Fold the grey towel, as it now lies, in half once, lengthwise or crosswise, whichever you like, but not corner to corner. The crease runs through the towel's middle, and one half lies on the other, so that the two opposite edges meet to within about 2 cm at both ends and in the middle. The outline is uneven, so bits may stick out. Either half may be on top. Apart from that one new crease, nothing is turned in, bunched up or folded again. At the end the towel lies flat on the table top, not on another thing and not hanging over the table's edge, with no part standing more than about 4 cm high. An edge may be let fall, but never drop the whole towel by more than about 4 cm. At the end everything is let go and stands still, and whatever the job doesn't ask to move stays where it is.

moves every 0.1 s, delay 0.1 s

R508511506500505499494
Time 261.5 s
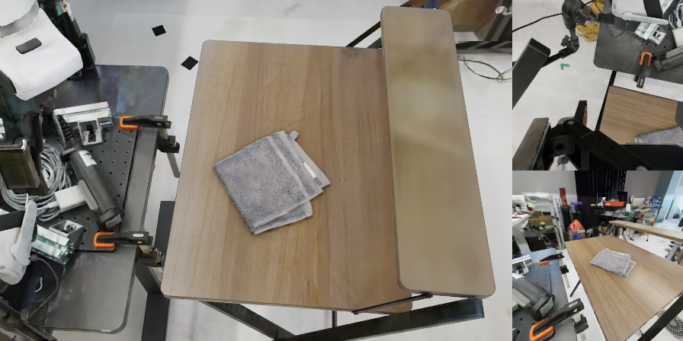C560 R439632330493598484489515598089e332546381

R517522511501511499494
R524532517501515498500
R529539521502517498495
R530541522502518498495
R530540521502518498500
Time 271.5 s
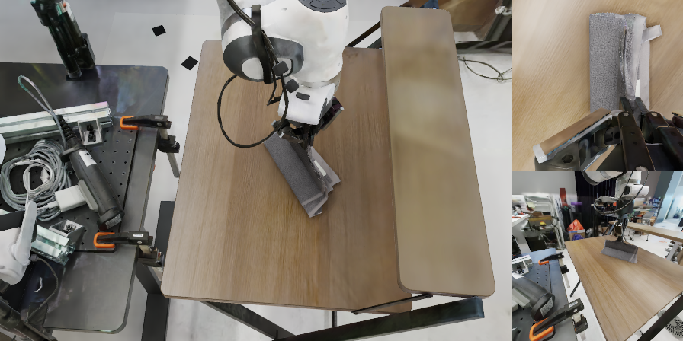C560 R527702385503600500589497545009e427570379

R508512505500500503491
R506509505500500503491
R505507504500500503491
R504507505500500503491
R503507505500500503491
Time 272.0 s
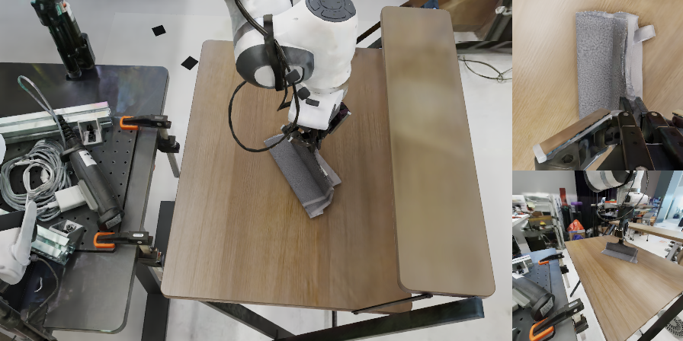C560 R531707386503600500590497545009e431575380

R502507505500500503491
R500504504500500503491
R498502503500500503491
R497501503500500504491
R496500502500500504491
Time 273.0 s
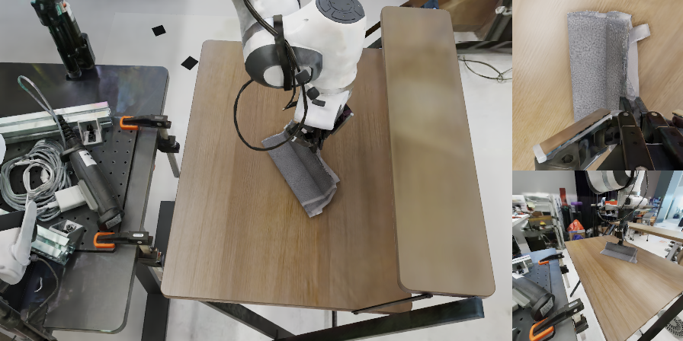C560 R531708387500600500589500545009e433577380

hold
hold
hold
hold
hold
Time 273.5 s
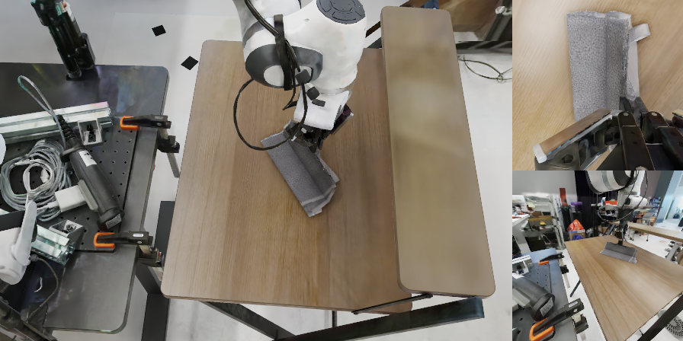C560 R531709387500600500590500544009e433577381

R500500500500499499531
R500500500500499499531
R500500500500499499530
R500500499500499499520
R500500499500499499510
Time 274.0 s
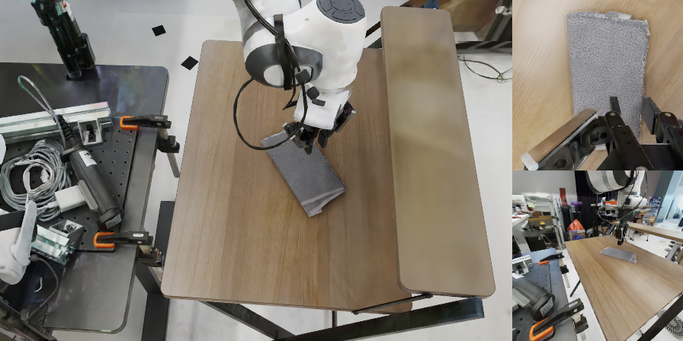C560 R531709388500600500590500544034e433577381

hold
hold
hold
hold
hold
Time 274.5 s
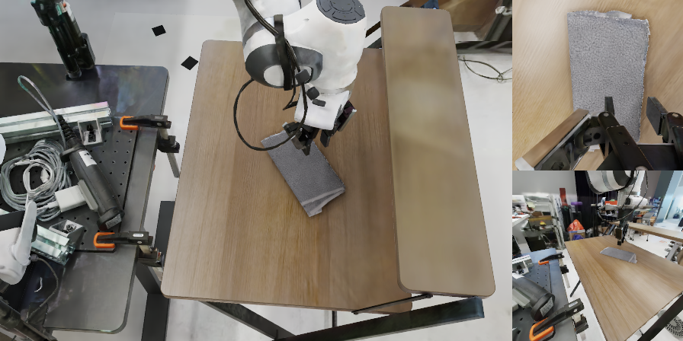C560 R531708387500600500589500545040e433577381

hold
hold
hold
R499478500
R500457500
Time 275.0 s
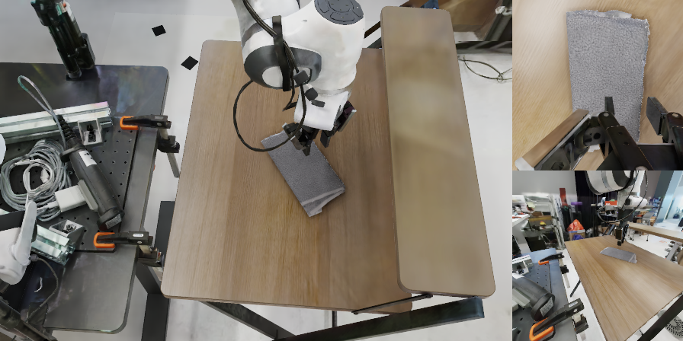C560 R531709387501600500589500545040e432577381

R499434500
R495418500
R491435500500500503500
R489458501500500503500
R488483501500500504500
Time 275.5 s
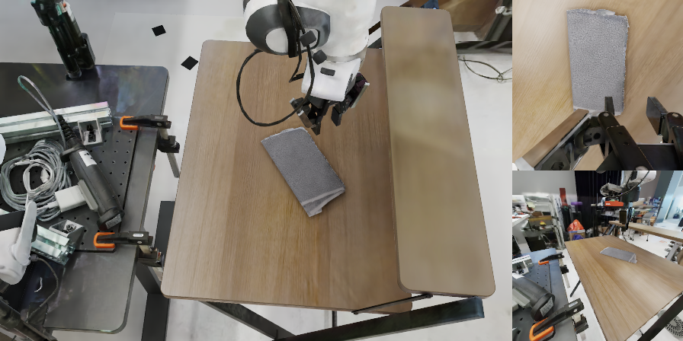C560 R534688387503600500589497545040e426569380

R488499501500500504500
R490503501500500504500
R492501501500500503500
R496499501
R498498501
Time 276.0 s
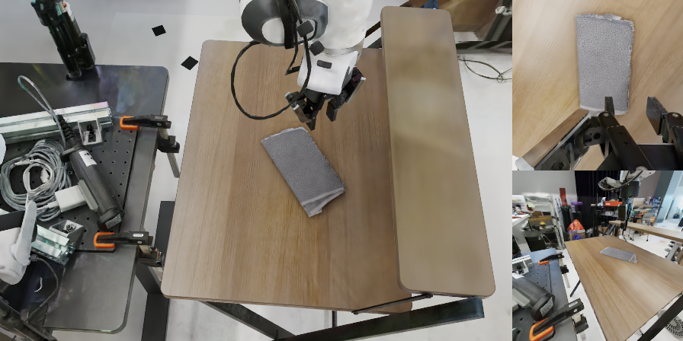C560 R531687387501600500589499545040e424567380

R500497501
R501497500
R502497500
R502497500
R502498500
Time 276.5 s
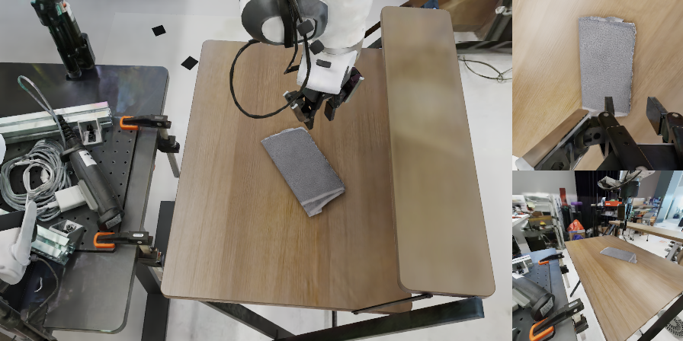C560 R531686387500600500589500545040e424567381

hold
hold
hold
hold
hold
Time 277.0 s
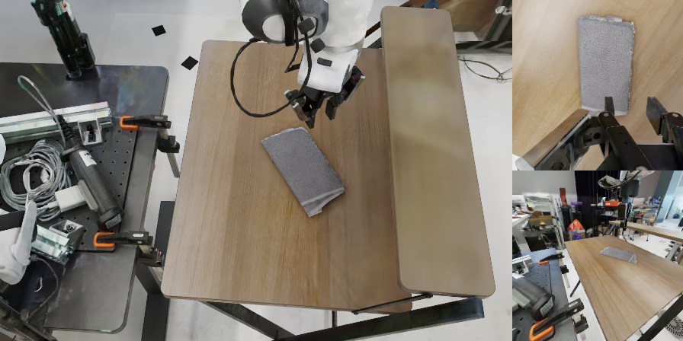C560 R531686387500600500589500545040e424567381

hold
hold
hold
hold
hold
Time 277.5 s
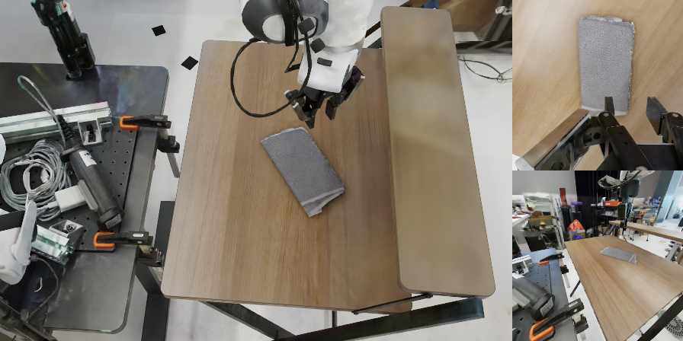C560 R531686387500600500589500545040e424567381

hold
hold
hold
hold
hold
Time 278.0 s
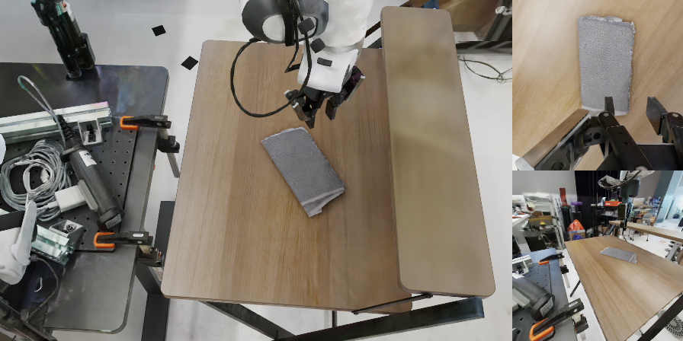C560 R531686387500600500589500545040e424567381

done
